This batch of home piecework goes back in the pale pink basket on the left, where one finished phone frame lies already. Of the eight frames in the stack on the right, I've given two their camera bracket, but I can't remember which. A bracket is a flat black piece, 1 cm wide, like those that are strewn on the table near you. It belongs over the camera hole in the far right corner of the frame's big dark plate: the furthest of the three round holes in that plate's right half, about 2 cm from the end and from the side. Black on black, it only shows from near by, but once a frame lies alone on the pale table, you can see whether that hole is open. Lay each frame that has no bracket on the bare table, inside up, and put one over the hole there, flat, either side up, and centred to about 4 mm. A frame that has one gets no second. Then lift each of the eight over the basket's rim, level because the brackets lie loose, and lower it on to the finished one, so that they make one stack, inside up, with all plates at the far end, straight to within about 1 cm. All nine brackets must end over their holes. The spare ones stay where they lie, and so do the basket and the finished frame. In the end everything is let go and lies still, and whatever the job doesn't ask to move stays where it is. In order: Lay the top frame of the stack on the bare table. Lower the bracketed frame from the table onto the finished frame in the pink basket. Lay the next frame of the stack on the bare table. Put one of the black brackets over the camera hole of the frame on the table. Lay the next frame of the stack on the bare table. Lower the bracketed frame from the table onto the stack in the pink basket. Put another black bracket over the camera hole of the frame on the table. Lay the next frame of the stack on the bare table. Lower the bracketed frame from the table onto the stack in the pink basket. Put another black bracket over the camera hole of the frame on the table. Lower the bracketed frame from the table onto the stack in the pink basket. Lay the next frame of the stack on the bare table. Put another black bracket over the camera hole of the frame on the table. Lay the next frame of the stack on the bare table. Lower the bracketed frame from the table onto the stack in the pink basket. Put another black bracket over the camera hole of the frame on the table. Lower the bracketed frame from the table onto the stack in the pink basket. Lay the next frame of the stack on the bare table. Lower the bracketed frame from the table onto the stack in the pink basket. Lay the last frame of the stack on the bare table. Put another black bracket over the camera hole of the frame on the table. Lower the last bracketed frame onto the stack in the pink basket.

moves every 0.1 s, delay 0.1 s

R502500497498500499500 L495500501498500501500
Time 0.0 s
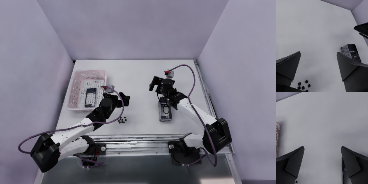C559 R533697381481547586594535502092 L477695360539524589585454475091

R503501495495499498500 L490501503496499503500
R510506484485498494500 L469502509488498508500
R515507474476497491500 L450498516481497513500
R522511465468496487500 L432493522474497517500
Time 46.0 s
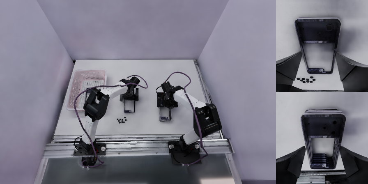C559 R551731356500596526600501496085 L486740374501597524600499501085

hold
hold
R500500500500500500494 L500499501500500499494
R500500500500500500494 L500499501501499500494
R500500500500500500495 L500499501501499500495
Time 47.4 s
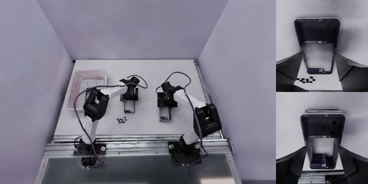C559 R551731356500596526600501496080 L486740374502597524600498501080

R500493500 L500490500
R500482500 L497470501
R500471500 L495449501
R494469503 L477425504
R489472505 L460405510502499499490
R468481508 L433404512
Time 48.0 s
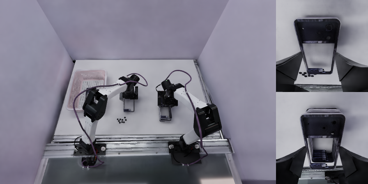C559 R551726356501597525600500496080 L484731374501597523600499501080

R448487511 L415411509500499500490
R426493517501499500490 L408440504497501501490
R417496520 L410463500495503502490
R416496522502502499490 L415482500494505501490
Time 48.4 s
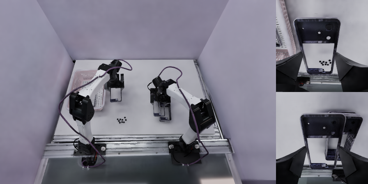C559 R534723360498597524600502500080 L458707382500596528600498509080

R417494523502503500490 L418490502495505500490
R418497522502502499490 L418503504497506499490
R419501520 L419513506499506498490
R426515517501502498490 L428533506499507498490
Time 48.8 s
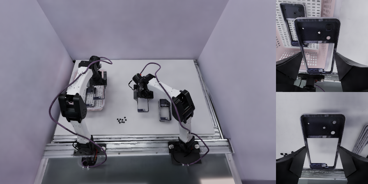C559 R506723368496597525600503502080 L429707384496597524599501513080

R434526512501501497490 L438547511501507498490
R458531505500502497490 L463553513503508498490
R476529503501502497490 L482555515503508497490
R492515500502502498490 L498541515503507497490
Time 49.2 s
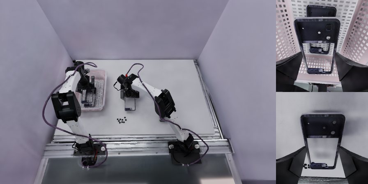C559 R486731373496597525600503504080 L409718382495598521599501514080

R495502502504502500490 L503525516504506497490
R495496504504502500490 L504511515504505497490
R496496504504501500490 L505505512503504497490
R496496503504501500490 L506505507501503497490
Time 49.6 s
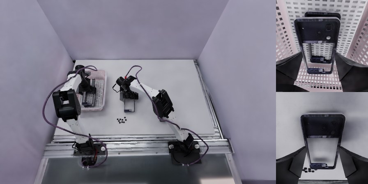C559 R485736372499597523600501503080 L407727384496597524599501510080

R496496503504501500490 L506505505500503497490
R496496503504501500490 L506505503499503497490
R497496503503501500490 L505505503499503497490
R496496502 L505505502499503497490
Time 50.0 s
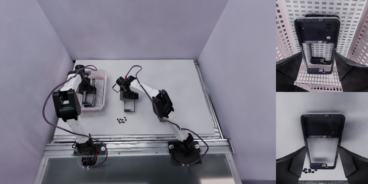C559 R485736372500597524600500502080 L407727385497597525600501510080

R496496501 L504504502499502498490
R496497500 L502500503
R498498500 L501498503
R498499500 L500496503
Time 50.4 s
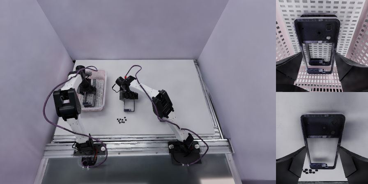C559 R485736373500597526600500501080 L409729385500597523600499508080

L499496503
L499496503
L499496502
L500498501
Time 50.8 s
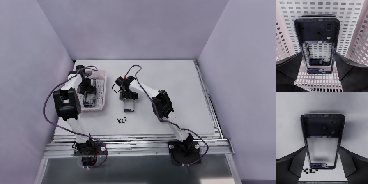C559 R484735373499597526600500501080 L408729386500597524600499508080

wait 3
R500502500 L500503498
R500504500 L500505497
R501510500500500501490 L500513497
R501516499 L500522496
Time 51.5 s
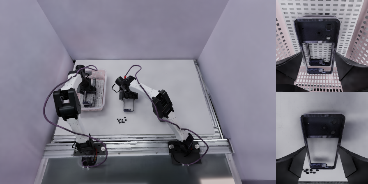C559 R484735373499596526600501501080 L408728386499597524600499508080

R503518498 L500524496
R504515496 L500525494
R503509497 L500518496
R504507497 L500513497
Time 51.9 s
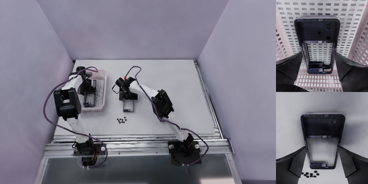C559 R483738374498596527600502501080 L409732386500597524600499508080

R505506496 L500510497
R506506495 L500510496
R507506494 L500510494
R507506494 L500510494
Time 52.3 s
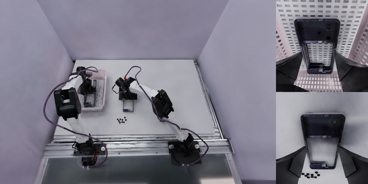C559 R483739374497596528600503501080 L408733387499597525600499508080

R506505495498500498514 L500509494498500500514
R503501497499500500512 L500505497499500500513
R503500498500500500511 L500502500500500500511
R501498499
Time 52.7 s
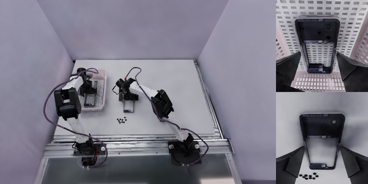C559 R484741373499596526600501501091 L409735385500597524600499508091

R500496500
R500496500
R500497500
R500496500
R500497499
R500491500 L500495499
R499485500 L500490499
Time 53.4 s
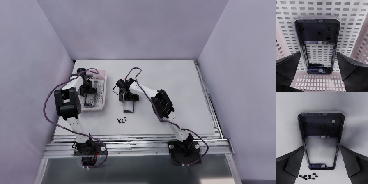C559 R484741372499596526600501501091 L409735385500597524600499508091

R499465501 L500467499
R498446501 L501444498
R499441503 L512419493
R504451499 L524404486
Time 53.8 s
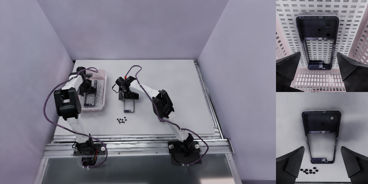C559 R483733373498596527600502501091 L409730385500598522600498508091

R528477489497500497500 L547414465
R545490484497500497500 L564427450
R566494481 L572452440499498499460
R576491487501501502500 L573473436498496499460
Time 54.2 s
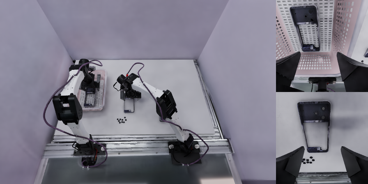C559 R492726368502597524600498501091 L423709380501597526600498502086

R576490494504502505500 L569489436497493500460
R574494496505501505500 L567494441498490500466
R572500493504500504500 L566494445500488500470
R573503490503499503500 L565494447502486500483
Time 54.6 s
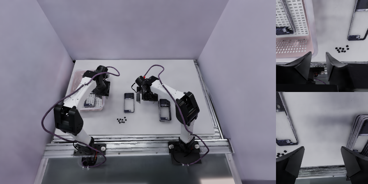C559 R520723361503597524600498496091 L449706362503598522600497499029

R572504490502498502500 L564506448502485500500
R570504491502498502500 L563519448502484500500
R551509495502497502500 L551539457502484500500
R534515498501495501500 L543552470504484499500
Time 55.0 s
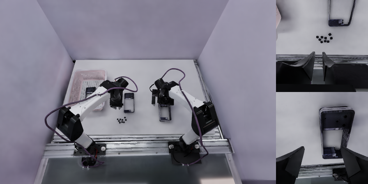C559 R545723356503596526600500491091 L471711344501598519600499501020

R513518503500494501500 L527561490506485498500
R502520506500495501500 L516564504507487498500
R498514508500496502500 L510552512507490497500
R497511508 L509537515508493496500
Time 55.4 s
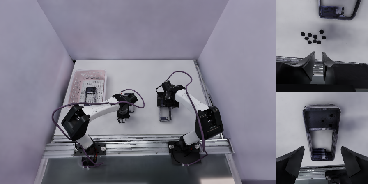C559 R551726354502596527600500494091 L477731335496598517600502509020

R498508507 L510517517508495496500
R498508506 L508506514507496497500
R499508504 L505499512506496498500
R499508503 L501498508505497499500
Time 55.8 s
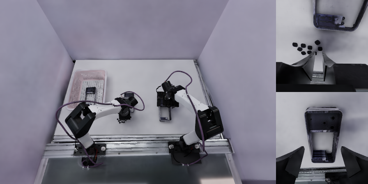C559 R551727355500596528600501495091 L480739337499598521599499512020

R500508503 L499498506504497500500
R500506502 L497498505503497501500
R499502501 L497497504502497501500
R499500501 L498497503
